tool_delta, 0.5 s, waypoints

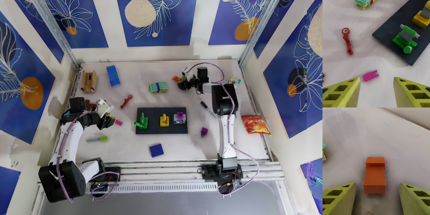R 113 934 756, -68 47 56, 64 1 77, 53. L -273 805 424, 53 70 49, 68 0 -74, 41. Camera 949, -2 86 51, 100 2 0

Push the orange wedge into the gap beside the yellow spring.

R499495506500498499499 L500500500500500500501
